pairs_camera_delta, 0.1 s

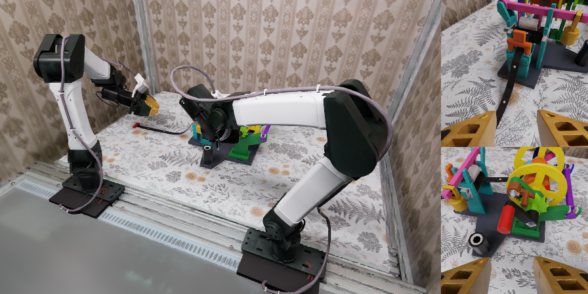R 13 -46 763, 16 -2 99, 98 8 -15, 35. L -250 -147 1001, 91 30 28, 7 56 -82, 34. Camera 598, 0 -82 -58

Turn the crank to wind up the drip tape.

R: position x=-4 y=-9 z=+3 rotation rx=+4.3 ry=+6.8 rz=+5.5 grip=+1 | L: position x=+0 y=-3 z=-7 rotation rx=-0.5 ry=+4.4 rz=-3.7 grip=+1
